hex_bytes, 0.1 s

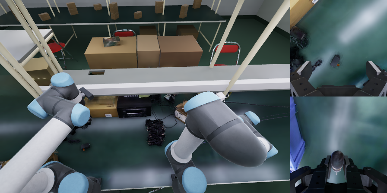R 472 881 371, -43 90 -6, 21 4 -98, 19. L -355 650 418, 0 100 1, 78 1 -63, 85. Camera 967, 0 75 66, 100 0 0

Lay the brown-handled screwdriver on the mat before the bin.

8198138218007AD80AFFC800800800800800800004
